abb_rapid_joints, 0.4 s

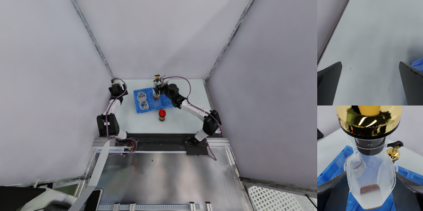R joints 42 90 73 14 2 0, 382 38 325, 76 65 -6, 65 -76 0, 59. L joints 7 84 59 -3 -12 -5, 427 396 193, 83 31 -46, 35 -94 -1, 87. Camera -196 20 977, 52 1 -86, 1 -100 0
T_ROB_R: MoveAbsJ [41.8,90.3,73.0,13.9,2.3,0.3], vmax, fine, tool0;
T_ROB_R: g_MoveTo 58.8;
T_ROB_L: MoveAbsJ [7.0,84.1,58.7,-2.8,-11.9,-5.3], vmax, fine, tool0;
T_ROB_L: g_MoveTo 87.1;

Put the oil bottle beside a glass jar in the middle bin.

T_ROB_R: MoveAbsJ [42.9,96.0,62.5,33.7,9.3,1.5], vmax, fine, tool0;
T_ROB_R: g_MoveTo 17.7;
T_ROB_L: g_MoveTo 87.6;
